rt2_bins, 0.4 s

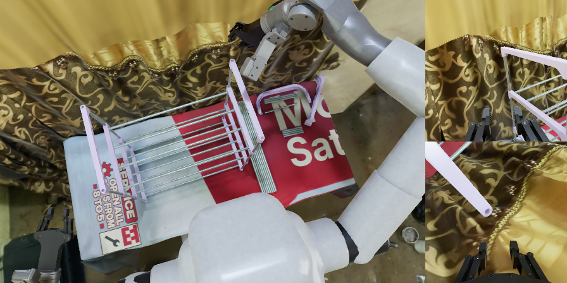R 549 -136 522, 34 40 -85, 39 76 52, 31. L 222 427 463, 94 -33 6, -33 -94 -8, 30. Camera 121 44 1231, 23 -6 -97, -25 -97 0

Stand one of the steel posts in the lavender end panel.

0 124 67 67 116 147 97 185 128 128 128 128 128 128 148
